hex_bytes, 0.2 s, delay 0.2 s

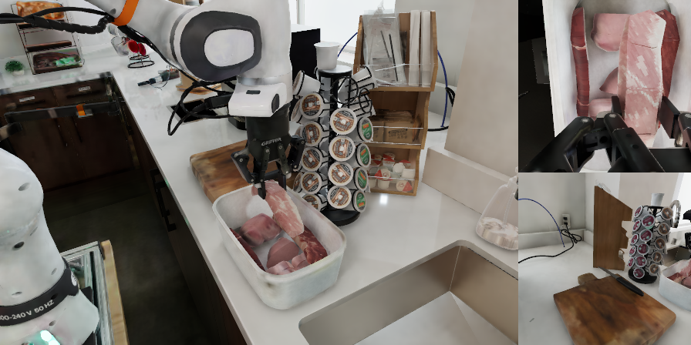R -3 349 541, -1 100 -2, 89 1 45, 40. Camera 512, -4 50 87, 100 8 0

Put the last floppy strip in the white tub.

8008018B47FB8067F5FF6
